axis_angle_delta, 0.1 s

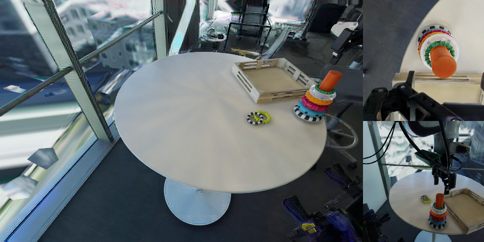R 491 -208 230, 0 0 -100, 30 95 0, 88. Camera 284 514 502, 61 -34 -72, -49 -87 1

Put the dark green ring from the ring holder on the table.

position: -0.2 0.2 -4.7; rotation: 0.24 0.93 0.26 0.3
